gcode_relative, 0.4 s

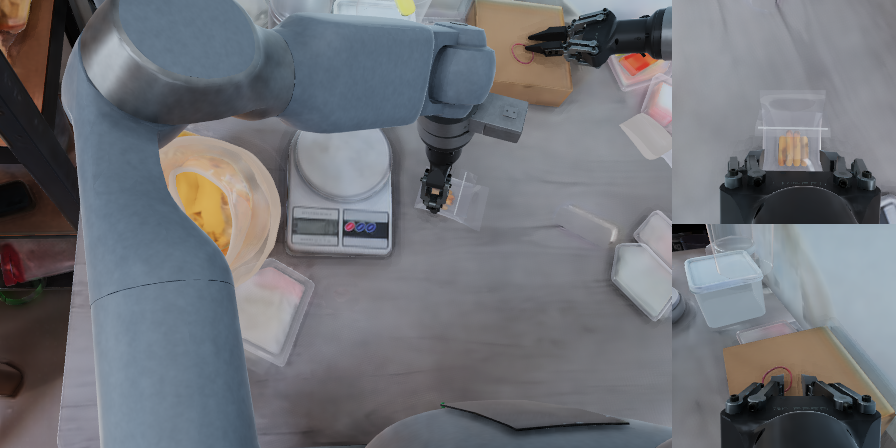R 679 -275 68, 33 71 -62, 91 -42 0, 19. L 442 -107 16, -9 -23 -97, -93 36 0, 61. Camera 99 183 857, 33 -14 -93, -6 -99 13

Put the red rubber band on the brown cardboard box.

T1 G91 G1 X-1.7 Y1.9 Z3.4 A0.0 B0.0 C0.0 S20.0
T2 G91 G1 X0.0 Y0.0 Z0.0 A0.0 B0.0 C0.0 S20.1
